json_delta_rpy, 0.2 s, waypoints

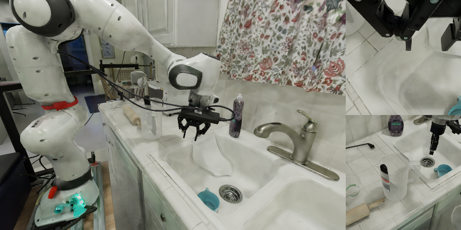R 466 -96 303, -7 19 -98, 80 -57 -17, 47. Camera 123 -612 658, 41 83 -38, 89 -45 0

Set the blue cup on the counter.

{"arm": {"position": {"x": 21.9, "y": -31.7, "z": -28.0}, "rotation": {"roll": -7.5, "pitch": 2.5, "yaw": -6.2}, "grip": 0.53}}
